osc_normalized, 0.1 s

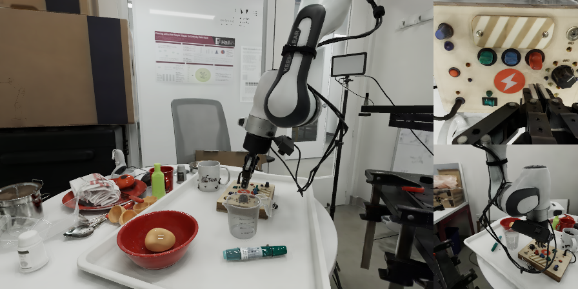R 530 -130 71, 23 3 -97, -9 100 1, 0. Camera 345 492 322, 40 -90 -19, -91 -41 0

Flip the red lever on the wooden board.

[0.001, 0.000, -0.002, 0.000, 0.000, 0.000, 1.00]
